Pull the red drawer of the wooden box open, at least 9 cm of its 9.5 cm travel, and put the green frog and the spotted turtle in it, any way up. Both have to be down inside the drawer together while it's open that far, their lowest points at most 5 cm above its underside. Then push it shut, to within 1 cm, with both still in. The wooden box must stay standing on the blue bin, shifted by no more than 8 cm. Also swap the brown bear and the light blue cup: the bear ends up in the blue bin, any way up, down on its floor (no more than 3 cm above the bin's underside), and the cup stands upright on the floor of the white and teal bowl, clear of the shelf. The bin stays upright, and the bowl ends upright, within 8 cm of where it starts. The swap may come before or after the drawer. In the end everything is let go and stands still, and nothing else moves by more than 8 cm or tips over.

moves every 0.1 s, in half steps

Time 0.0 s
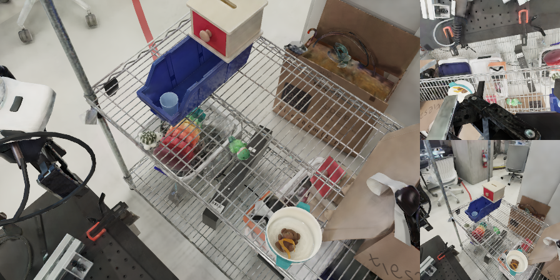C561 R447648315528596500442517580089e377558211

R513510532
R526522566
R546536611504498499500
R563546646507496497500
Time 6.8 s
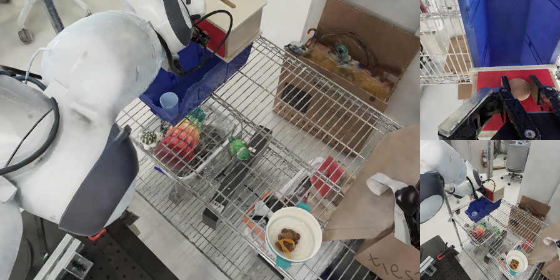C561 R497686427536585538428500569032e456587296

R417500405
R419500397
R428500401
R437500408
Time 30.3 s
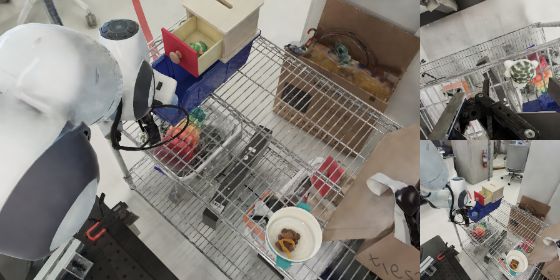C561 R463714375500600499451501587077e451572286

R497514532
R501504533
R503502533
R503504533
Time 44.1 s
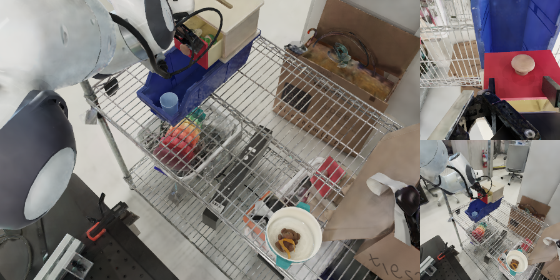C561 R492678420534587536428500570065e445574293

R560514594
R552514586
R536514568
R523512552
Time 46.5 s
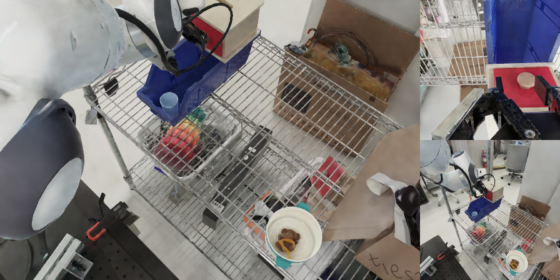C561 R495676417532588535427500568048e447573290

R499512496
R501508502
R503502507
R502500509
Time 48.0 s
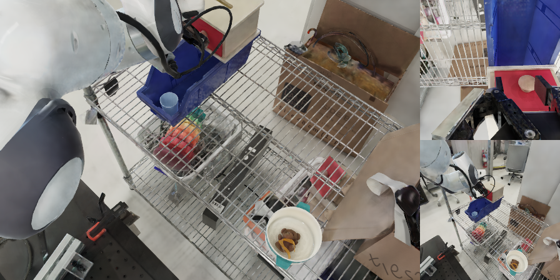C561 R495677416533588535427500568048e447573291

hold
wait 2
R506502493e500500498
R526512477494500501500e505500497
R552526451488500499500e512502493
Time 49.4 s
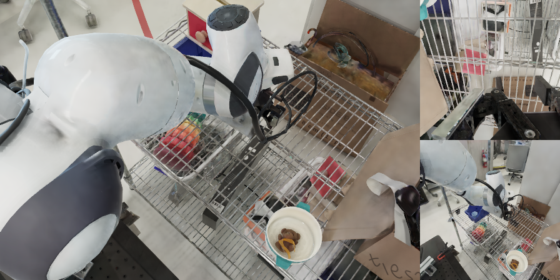C561 R537698369527596503427518566048e458576285

R571570270473492535500e539498456
R553564278477492536500e535498457
R536556293484490535500e533498456
R518548313490492535500e528496459
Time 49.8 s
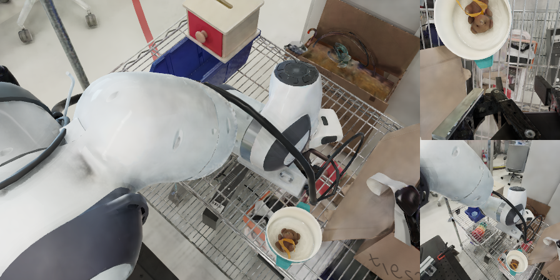C561 R549706338514599491424517562048e464577280

R505540337494492534500e523496462
R496532366499494531500e518496467
R488524399502494525500e515494473
R482516436504496519500e509494479
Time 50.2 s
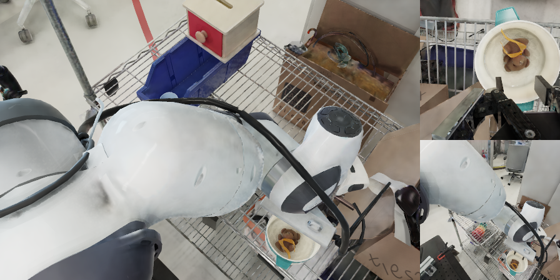C561 R553712315502599487421510560048e468577275

R479510468505496513500e503492486
R476504488506496510500
R476502497504498507500
R476502499504498507500
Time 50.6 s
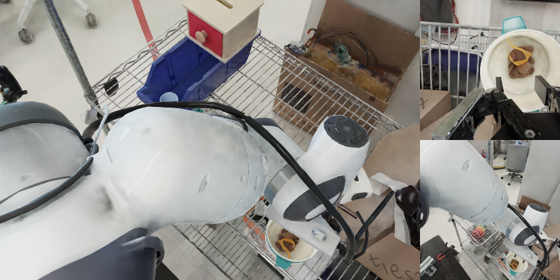C561 R553713311500599486420508559048e468578274

R478502499504498507500
R478502497504498507500
R480500497504498507500
R486496497
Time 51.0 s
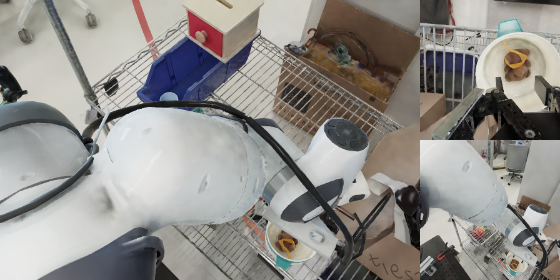C561 R551714311497599488419505559048e468577274

R490494498
R497492497
R499492498
R499494498
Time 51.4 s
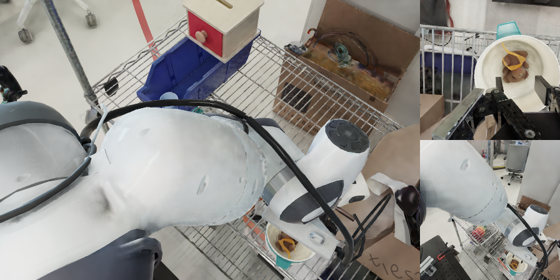C561 R550713311496599488419504558048e468577274

hold
hold
hold
hold
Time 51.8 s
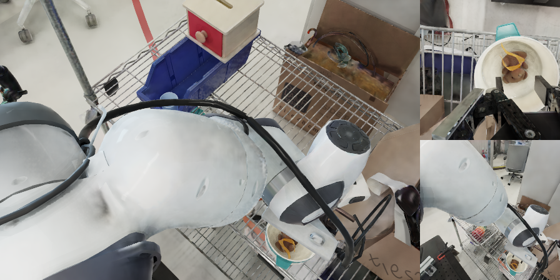C561 R550713311496599489419503559048e468576273

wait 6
R500518498506496508500
R499532498512490517500
R499542496513492515500
R505548497508496510500
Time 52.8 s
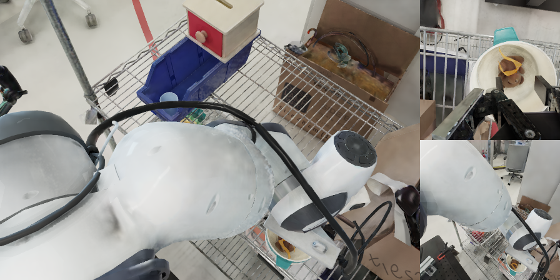C561 R548715309490599493417496556048e470577271

R510544502
R509540512
R510538517
R515536516
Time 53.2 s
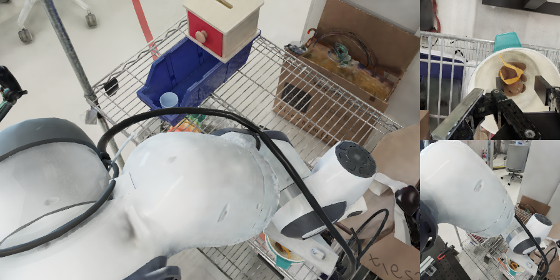C561 R547720309488599493417494556048e472580271

R515542514
R516546512
R516548510
R516550510
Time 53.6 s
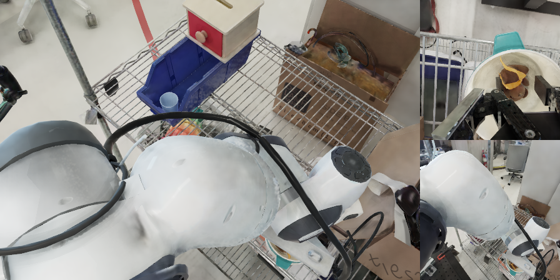C561 R546724308488599493417494555048e473582272

R518542512
R518534512
R520524513
R520516513
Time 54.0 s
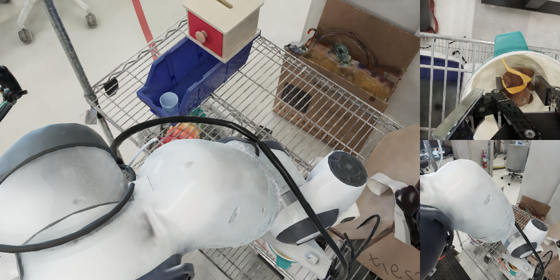C561 R546727308488599493417494555048e474584272

R518514512
R518512512
R516512512
R514512509
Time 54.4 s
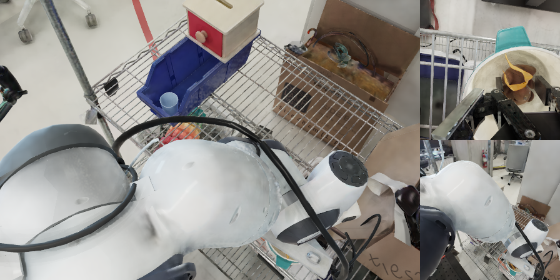C561 R548728309489599494417494556048e475585272

R511510507500500498460
R507508504500500498460
R504502501500500498460
R500500500500500500466
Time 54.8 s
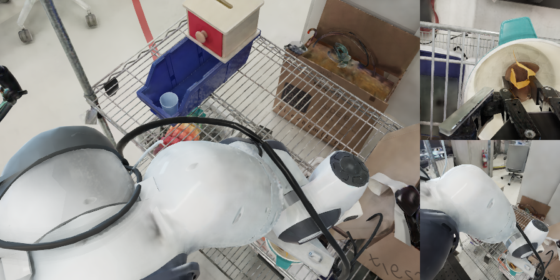C561 R549729310490599494417494556030e475586273

R497502497498500500470
R497502497498500500470
R497500497498500500470
R497500497
R497500497
R497500497
R497500497
R497500497
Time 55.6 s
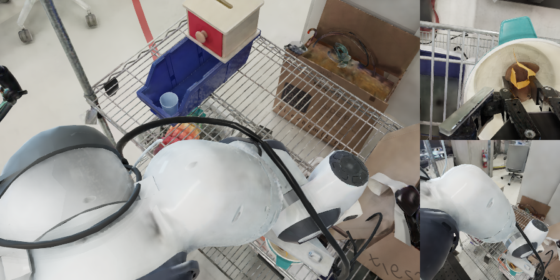C561 R549729310490599494417495555030e475586273

R497500497
R497500497
R497500497
R497500497
R497500497
R497500497
R497500497
R497500497
R497500497
R497500497
R497500497
R497500497
R500460500
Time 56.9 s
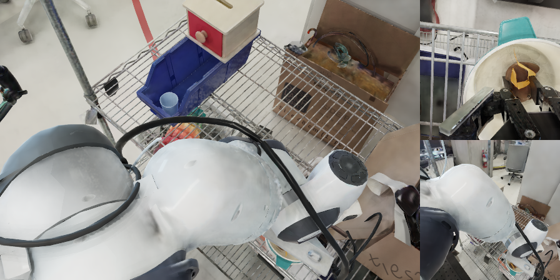C561 R549729310490599494417495556030e475586273

R505420503
R497390520502496500490
R490368537502492499490
R460364575507482496490
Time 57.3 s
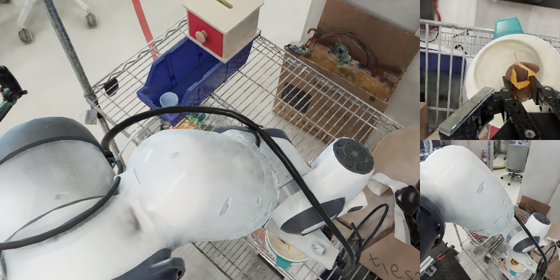C561 R549719313491599495416495555030e471580272

R431372605510474492490
R408390624512466491490
R398404630513462489490
R402418629514462485490
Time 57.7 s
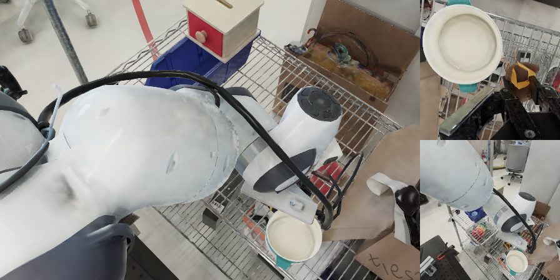C561 R536705332495600499409496542030e462570274

R407426626514462483490
R412432625514462483490
R414434626515462481490
R415436628513462480490
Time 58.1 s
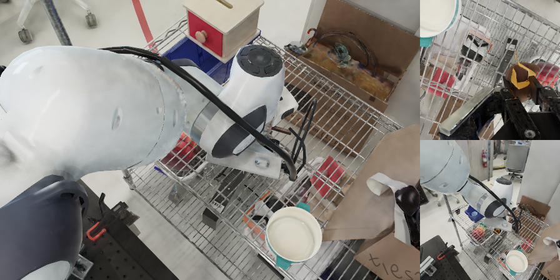C561 R520698352502600506403501524029e453565276

R415438630513462480490
R416442634511462478490
R417446637511462478490
R419452639512462476490
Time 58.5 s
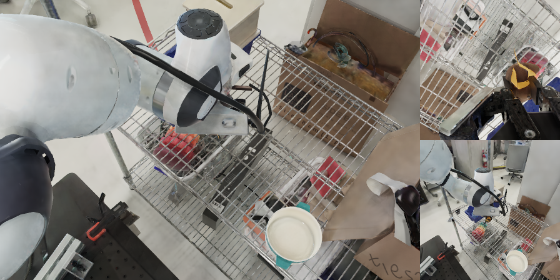C561 R505693372510599512401509505029e446564280

R420454642512464476490
R425460647510464476490
R430464652510464476490
R439476656510466476490
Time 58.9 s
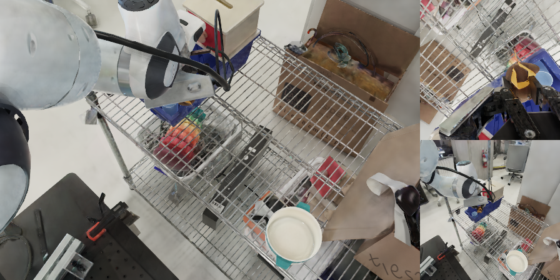C561 R488689390517597519403520487029e440565286

R449490659508466475490
R471510645507472477490
R488526633507476479490
R521550605506486485490
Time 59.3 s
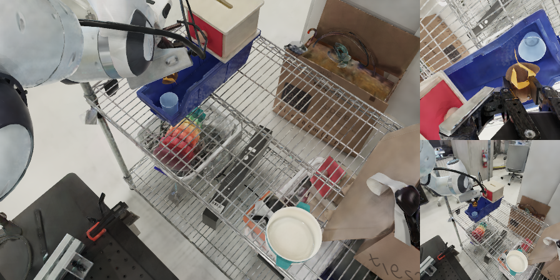C561 R478690405522595524408528474029e437569293

R545568582504494491490
R565596575504498493490
R575618577505500495490
R572622580505500495490
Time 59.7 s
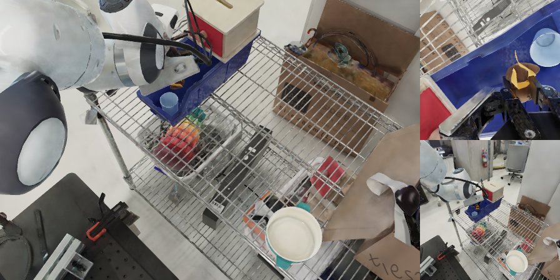C561 R482704411523594524409530472029e439580301

R567618583505498495490
R558594579505498495490
R553570572505496495490
R545536562505496495490
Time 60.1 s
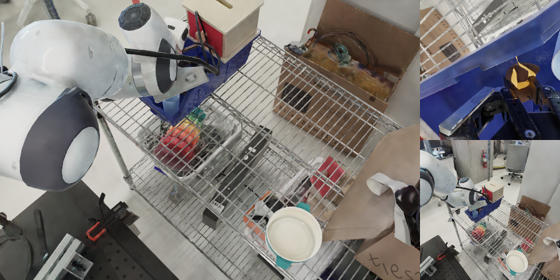C561 R487720419524594526409531473029e443597309

R537530535
R531518526
R529498525
R529486525501496496490
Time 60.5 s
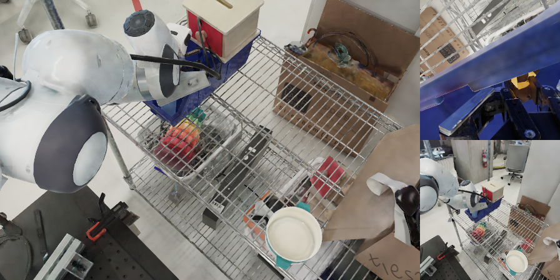C561 R488725420524594525408530474029e444602311

R528482523
R526484520501496496517
R523486518501498496517
R515490514500498498517
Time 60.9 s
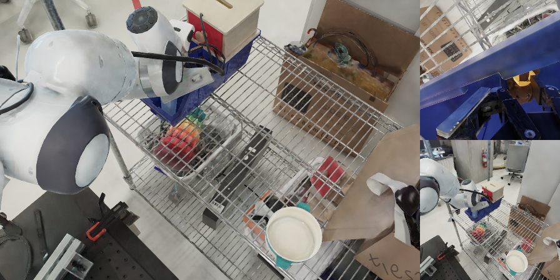C561 R491724422525593526409532473040e444603311

R508494510500498498510
R501498506
R495500503
R494502501
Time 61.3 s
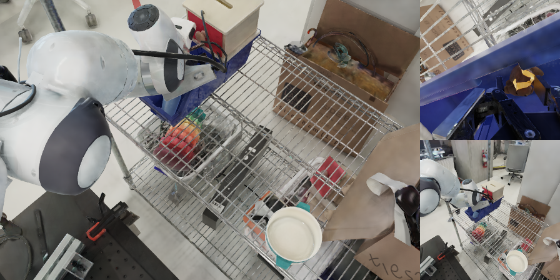C561 R492723423526593526410533472046e444604311

R496500499
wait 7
R487464487
R475430474
R465402463
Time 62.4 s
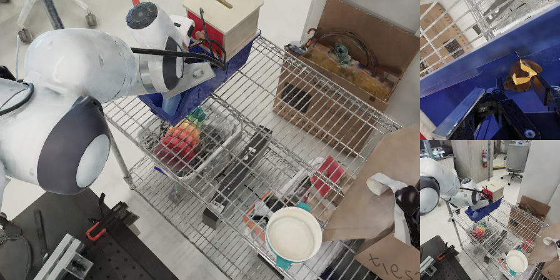C561 R491721424525593527410533471046e444603311

R460384450
R457382437488494507500
R455388426476484513500
R456408416460464524500
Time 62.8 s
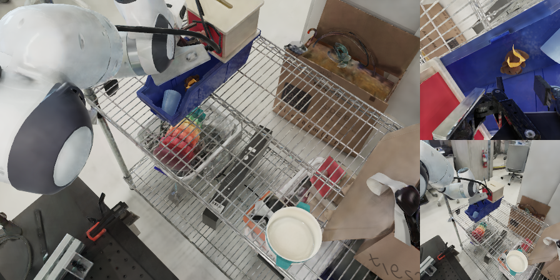C561 R486704419522595523411529465046e444589305

R459426411449448533500
R464466418450442540488
R468498435456442541488
R472536461469454536491
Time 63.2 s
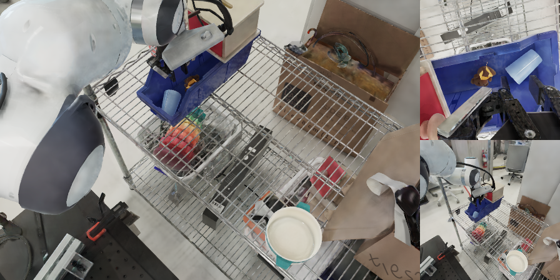C561 R483696406504600500422503438034e449584299

R473562482481466530500
R479562501491482521500
R483550510497492514500
R485528513500498508500
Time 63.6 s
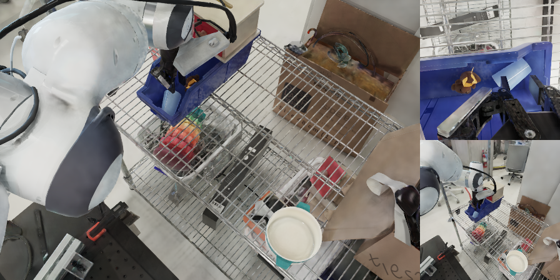C561 R481703403496600493429492430034e452590301

R487510513503500507500
R487502511503500507500
R490500510
R488502507
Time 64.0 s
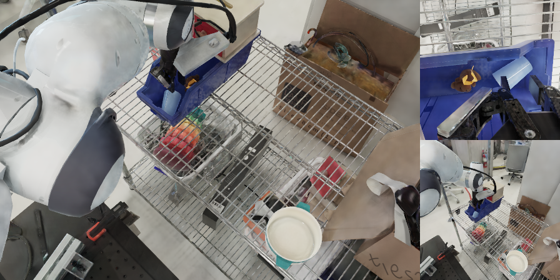C561 R481703404495600494429492430034e452591302

R490504506
R493506503
R498506501
R500504502
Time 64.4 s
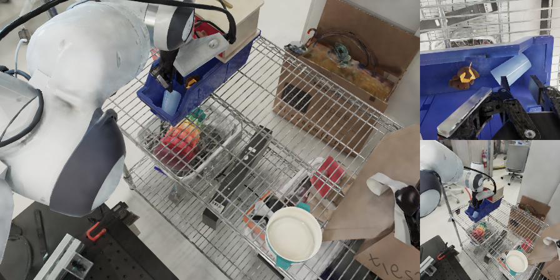C561 R480704405493600494429491430034e452592302

hold
hold
hold
hold
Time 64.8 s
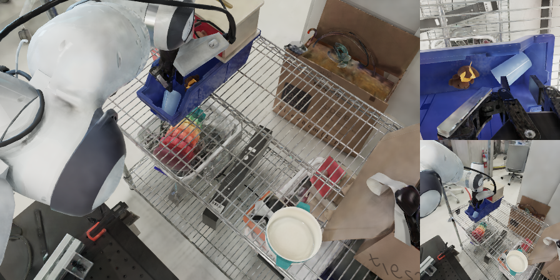C561 R480704405493600494429491430034e452592302

hold
hold
hold
hold
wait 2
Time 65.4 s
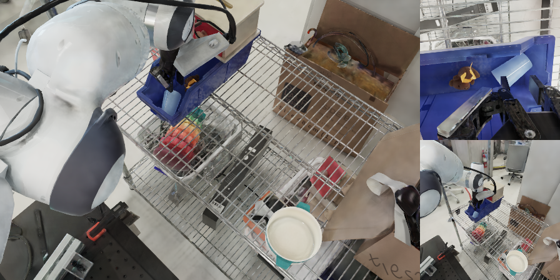C561 R480704405493600494429491430034e452592302

R498500501500510498525
R495500503502522499525
R495500505503530497522
R494500507505536497512
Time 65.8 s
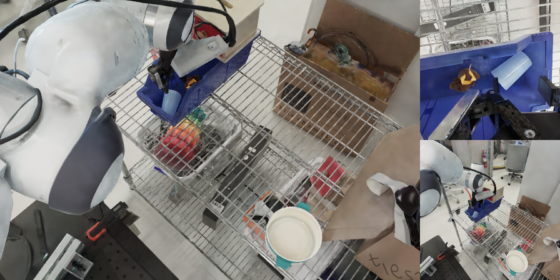C561 R479704405492600494425490435056e451592302

R494498509505536495500
R494498507507538496500
R493500504507538496500
R491500502507538496500
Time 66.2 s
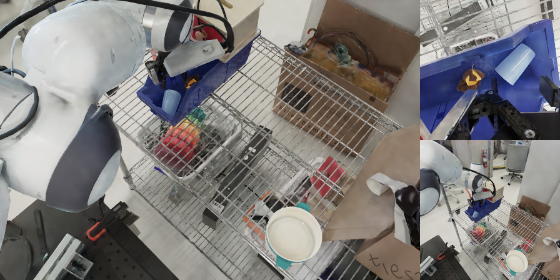C561 R479705408493600498414492449059e450592303

R492500498505536497500
R491498496505536497500
R491498494505536497500
R491500494505538497500
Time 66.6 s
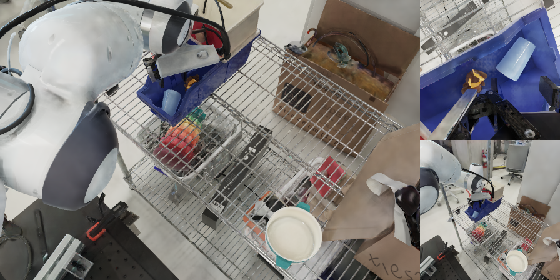C561 R478706409493600501407493464059e450592303

R489502493505538497500
R489504493507536497500
R489516493505532497500
R490526491505530497500
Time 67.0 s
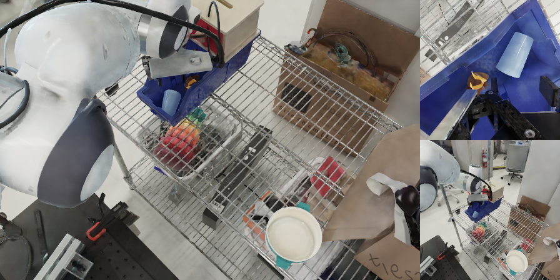C561 R477707410493600503403494477059e449591304

R492538490502520499500
R492546492502512499500
R493544494502508499500
R495540497504506499500
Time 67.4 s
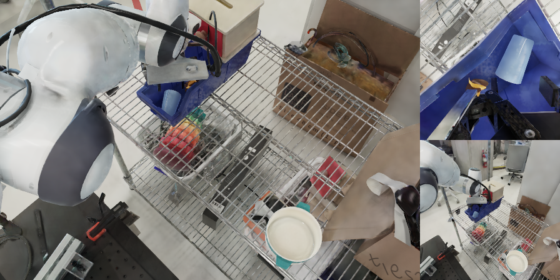C561 R477712409494600504402494483059e448593305

R496536499504506499500
R496532499502506499500
R496524499
R498520501502504499500
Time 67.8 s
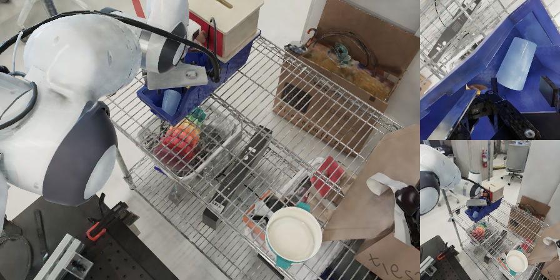C561 R476716409493600503402494483059e449595305

R497512503505504497500
R499508504505504497500
R500508502503504497500
R500508500
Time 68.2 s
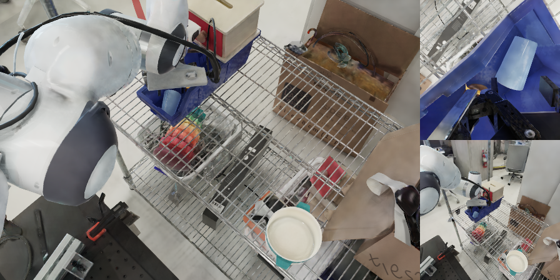C561 R476717409494600504402494483059e449595306

R500506500
R500506500
R500504498
R501504496
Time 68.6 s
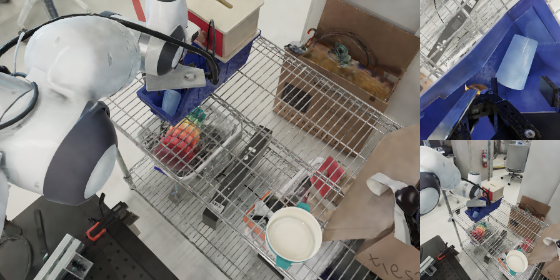C561 R476718410494600505401495485059e448595306

R501500496
R501500496
hold
R500496498
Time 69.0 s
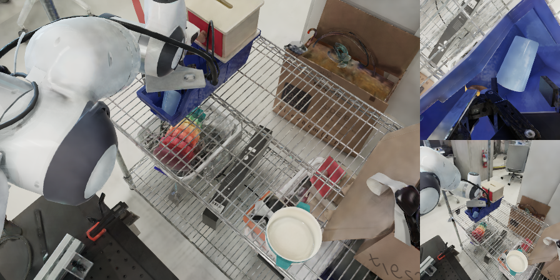C561 R476718409495600505401496485059e448595306

R500496498
R500496498
R500496498
R500496498
R500508500502500500504
R501518502502498500500
R501526502
